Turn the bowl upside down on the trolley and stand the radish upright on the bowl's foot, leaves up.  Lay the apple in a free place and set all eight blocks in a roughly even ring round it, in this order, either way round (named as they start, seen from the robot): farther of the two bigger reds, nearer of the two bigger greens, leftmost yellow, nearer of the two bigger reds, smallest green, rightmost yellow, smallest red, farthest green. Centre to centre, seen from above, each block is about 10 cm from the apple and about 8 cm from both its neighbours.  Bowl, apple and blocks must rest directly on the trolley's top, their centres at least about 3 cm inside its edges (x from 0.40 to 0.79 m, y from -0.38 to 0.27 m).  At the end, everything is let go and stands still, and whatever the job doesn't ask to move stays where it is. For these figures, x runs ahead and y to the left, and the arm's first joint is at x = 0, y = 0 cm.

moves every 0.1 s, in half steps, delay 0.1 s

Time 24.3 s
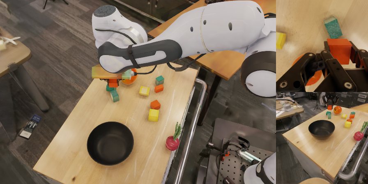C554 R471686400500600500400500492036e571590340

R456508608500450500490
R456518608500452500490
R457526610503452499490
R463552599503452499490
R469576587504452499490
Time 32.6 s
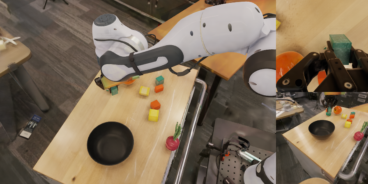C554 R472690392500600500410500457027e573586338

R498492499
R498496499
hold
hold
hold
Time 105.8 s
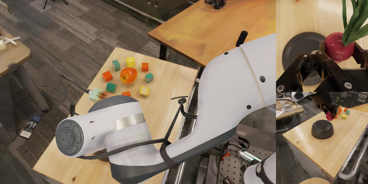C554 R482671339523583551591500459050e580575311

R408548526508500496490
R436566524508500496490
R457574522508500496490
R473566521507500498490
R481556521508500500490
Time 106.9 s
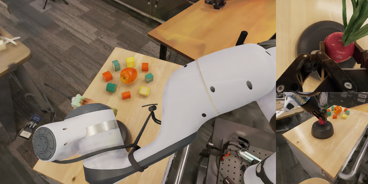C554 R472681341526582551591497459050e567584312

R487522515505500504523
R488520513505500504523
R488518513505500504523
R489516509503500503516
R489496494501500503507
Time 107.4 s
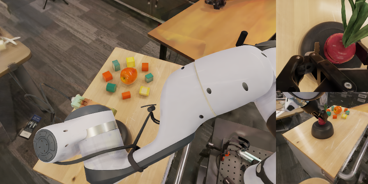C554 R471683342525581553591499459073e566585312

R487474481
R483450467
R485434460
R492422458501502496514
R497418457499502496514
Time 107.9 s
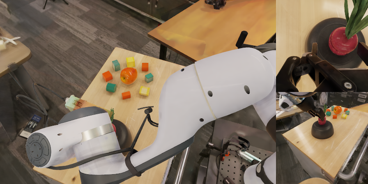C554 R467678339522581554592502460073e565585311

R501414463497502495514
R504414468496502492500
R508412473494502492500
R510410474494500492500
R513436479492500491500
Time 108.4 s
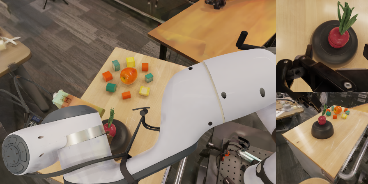C554 R464661333521580556591505459088e565585308

R516462482492500493500
R519484485492500491500
R521494488490500491500
R523496488490500491500
R521496488490500491500
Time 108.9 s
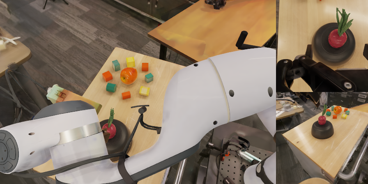C554 R463657332521580556591504459088e565585307

R516496490494500494500
R510496495
R507498498
R506498502
R503498503
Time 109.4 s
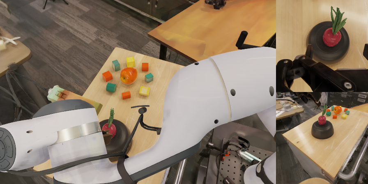C554 R465656331524581554591500459088e565585307

R503498503
hold
hold
hold
hold
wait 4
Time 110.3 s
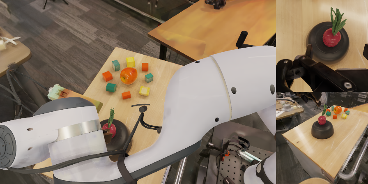C554 R465656331524581553591500459088e566585307

hold
hold
hold
hold
hold
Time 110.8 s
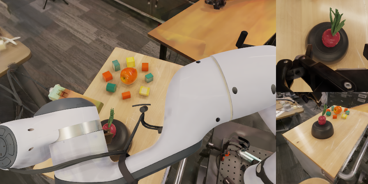C554 R466656331524581554591499459088e566584307

hold
hold
hold
hold
hold
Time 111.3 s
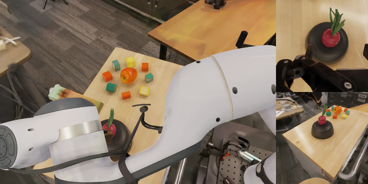C554 R466656331524581554591499459088e566584307

done
